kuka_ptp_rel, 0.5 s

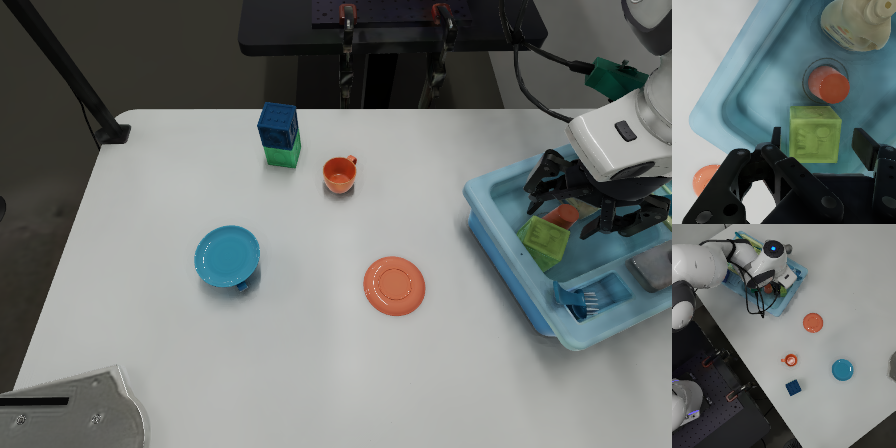R joints 39 44 -22 -109 29 146 31, 584 170 115, -3 0 -100, 54 84 -2, 71. Camera 813 -144 558, -46 1 -89, 3 100 0

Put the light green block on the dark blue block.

PTP_REL {A1 -0.87, A2 2.15, A3 1.03, A4 1.11, A5 0.61, A6 1.03, A7 -0.38}
GRIP(72.0)
